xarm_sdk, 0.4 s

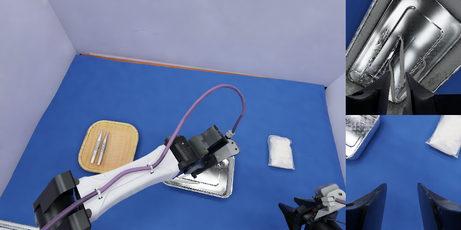R 237 -316 142, 74 40 -54, 47 -88 0, 44. L 316 -58 76, 24 -35 -90, -84 -54 -2, 21. Camera 143 -1 749, 45 7 -89, 17 -99 0
right.set_servo_cartesian([236.6, -315.6, 142.4, -179.6, -57.4, 27.6])
right.set_gripper_position(431)
left.set_servo_cartesian([315.5, -57.9, 76.4, -178.9, -25.3, -57.8])
left.set_gripper_position(207)

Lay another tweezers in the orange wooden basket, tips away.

right.set_servo_cartesian([236.4, -315.5, 142.2, -179.4, -57.4, 27.5])
right.set_gripper_position(421)
left.set_servo_cartesian([310.6, -57.9, 30.7, -180.1, -23.8, -57.2])
left.set_gripper_position(213)
